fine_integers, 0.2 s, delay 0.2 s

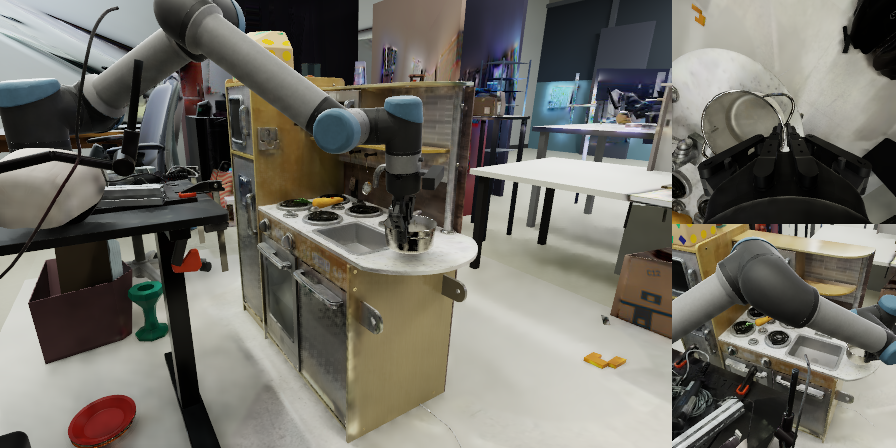R 699 -443 146, 12 8 -99, -81 -57 -14, 7. Camera 150 -1117 437, 46 84 -30, 87 -48 0
69935,-44323,14572,-26765,13872,-982,719

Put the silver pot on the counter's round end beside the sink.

69899,-44290,13709,-26770,13867,-974,0
